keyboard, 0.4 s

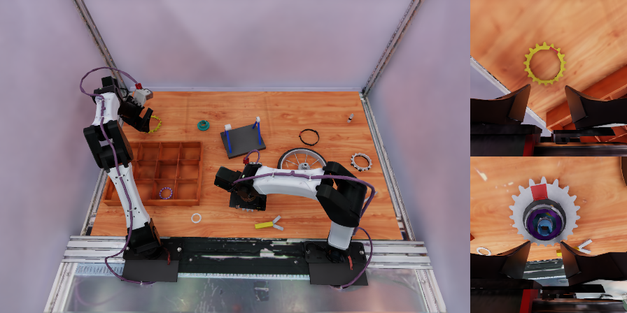R 30 896 329, 6 96 28, 99 -3 -13, 69. L -418 891 696, 31 87 38, 79 -2 -61, 81. Camera 936, -2 86 51, 100 2 0

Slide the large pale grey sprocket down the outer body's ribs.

R> d1 s1 x40
